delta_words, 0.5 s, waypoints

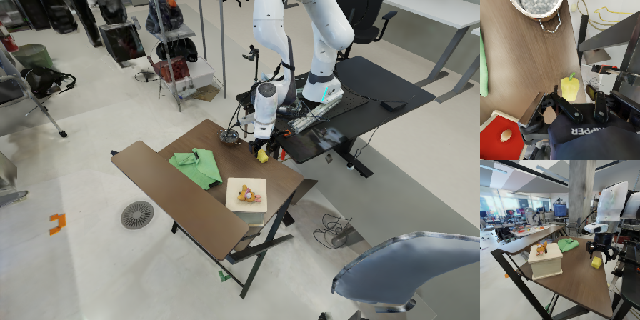R 103 859 786, 0 100 0, 83 0 56, 72. Camera 895, 0 76 65, 100 0 0

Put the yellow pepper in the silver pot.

R left 1 down 11 near 6 cw 1 close 63
